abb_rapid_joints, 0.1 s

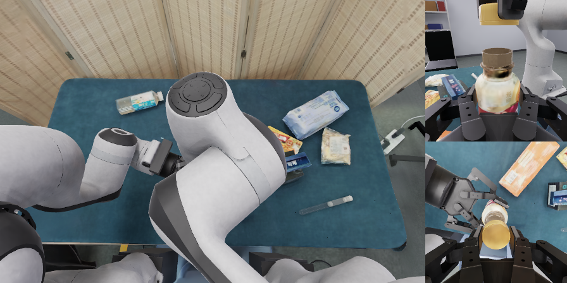R joints 38 -31 5 -144 3 112 -17, 277 10 322, 0 0 -100, 22 -98 1, 36. L joints 4 -1 -5 -156 -71 92 111, 277 12 214, -29 -94 -17, -96 30 1, 53. Camera 124 -16 867, 39 3 -92, 4 -100 -2
T_ROB_R: MoveAbsJ [37.6,-31.2,5.4,-143.8,2.6,112.4,-16.6], vmax, fine, tool0;
T_ROB_R: g_MoveTo 36.3;
T_ROB_L: MoveAbsJ [4.3,-1.0,-4.8,-156.2,-70.8,92.1,110.9], vmax, fine, tool0;
T_ROB_L: g_MoveTo 53.0;

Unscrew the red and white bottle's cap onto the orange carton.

T_ROB_R: MoveAbsJ [36.6,-29.1,2.6,-142.2,1.0,113.1,-19.2], vmax, fine, tool0;
T_ROB_R: g_MoveTo 0.1;
T_ROB_L: MoveAbsJ [4.1,-2.5,-5.1,-157.7,-69.0,91.3,111.7], vmax, fine, tool0;
T_ROB_L: g_MoveTo 13.2;
